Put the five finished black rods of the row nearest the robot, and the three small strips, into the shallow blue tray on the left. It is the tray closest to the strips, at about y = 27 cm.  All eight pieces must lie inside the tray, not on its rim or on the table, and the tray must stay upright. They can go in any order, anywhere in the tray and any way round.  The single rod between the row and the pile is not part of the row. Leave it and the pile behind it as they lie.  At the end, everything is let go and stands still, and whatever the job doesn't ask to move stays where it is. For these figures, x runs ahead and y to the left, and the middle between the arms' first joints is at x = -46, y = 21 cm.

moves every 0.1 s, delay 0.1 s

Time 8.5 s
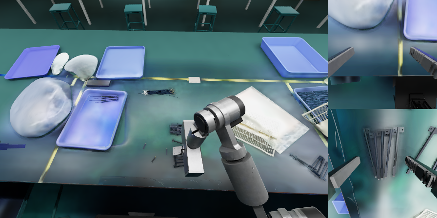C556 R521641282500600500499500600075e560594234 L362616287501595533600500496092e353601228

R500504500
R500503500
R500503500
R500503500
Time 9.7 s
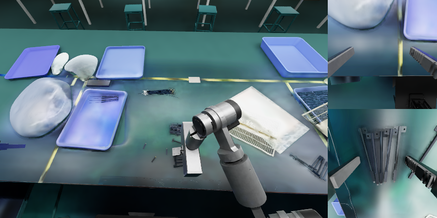C556 R521645282500600500499500600075e560595233 L362616287501595533600500496092e353601228

R500504500
R500503500
R500502500
R500500500
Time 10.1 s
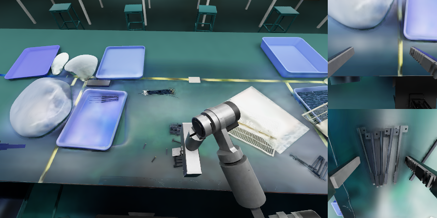C556 R521646282500600500499500600075e560595233 L362616287501595533600500496092e353601228

R500500500
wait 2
R500500500500500500460
R500500500500500500460
R500501500500500500460
R500501500500500500460
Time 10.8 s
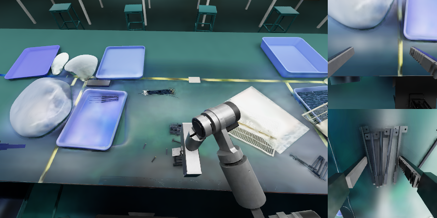C556 R521646282500600500499500600045e560595233 L362616287501595533600500496092e353601228

R500500500500500500462
R502500499499500500474
R502500500500500500474
R500499500500500500475
